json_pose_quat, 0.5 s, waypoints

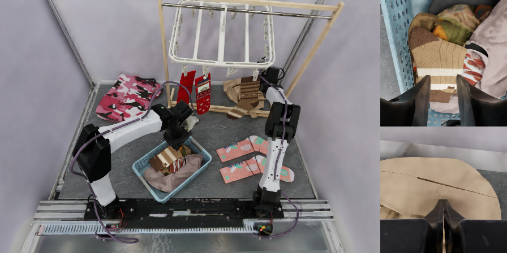R 661 -386 97, 88 12 -47, 13 -99 -1, 0. L 244 45 118, 19 -21 -96, -72 -69 1, 31. Camera -193 1 891, 57 -2 -82, -1 -100 2
{"right": {"position": [0.661, -0.386, 0.097], "rotation": [0.038, -0.854, -0.056, -0.516], "gripper": 0.000}, "left": {"position": [0.244, 0.045, 0.118], "rotation": [0.061, 0.909, -0.390, 0.132], "gripper": 0.031}}

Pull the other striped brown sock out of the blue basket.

{"right": {"position": [0.647, -0.398, 0.087], "rotation": [0.036, -0.857, -0.060, -0.510]}, "left": {"position": [0.244, 0.044, 0.119], "rotation": [0.057, 0.911, -0.387, 0.133], "gripper": 0.030}}
